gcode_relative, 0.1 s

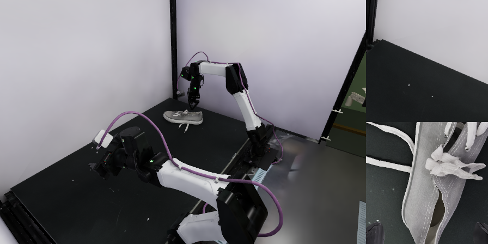R 448 -356 124, 13 5 -99, 63 -77 4, 62. L 336 325 271, 96 15 -23, 21 -92 32, 87. Camera -208 594 740, 51 -67 -54, -80 -60 -1

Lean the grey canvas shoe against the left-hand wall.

T1 G91 G1 X1.0 Y-0.6 Z-2.3 A0.1 B0.6 C-2.0 S87.4
